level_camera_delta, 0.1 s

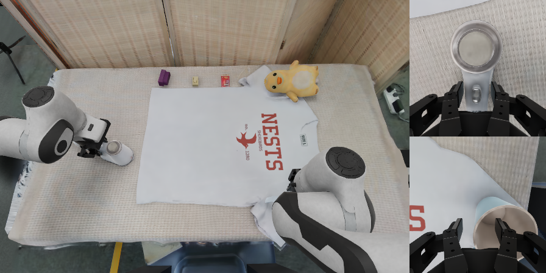R 251 756 116, 1 100 -5, 5 -5 -100, 48. L -398 772 302, 0 100 1, -24 0 -97, 40. Camera 842, -3 92 40, 100 3 0

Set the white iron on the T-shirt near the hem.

R498501503499499501499 L502504499499500499460
